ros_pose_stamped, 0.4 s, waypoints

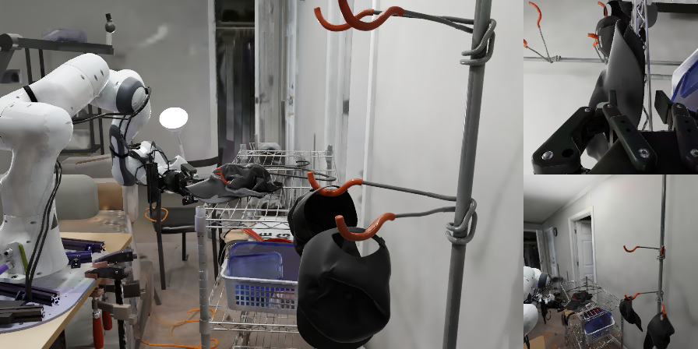R 328 436 2, 68 -73 5, 3 -5 -100, 48. Camera 575 -1095 417, -3 97 -23, 100 4 0
pose: {position: {x: 0.3285, y: 0.4361, z: 0.0023}, orientation: {x: -0.256, y: 0.638, z: -0.678, w: 0.260}}
gripper: {position: 0.0476}

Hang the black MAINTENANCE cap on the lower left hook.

pose: {position: {x: 0.3315, y: 0.4368, z: 0.0036}, orientation: {x: -0.258, y: 0.640, z: -0.671, w: 0.272}}
gripper: {position: 0.0477}
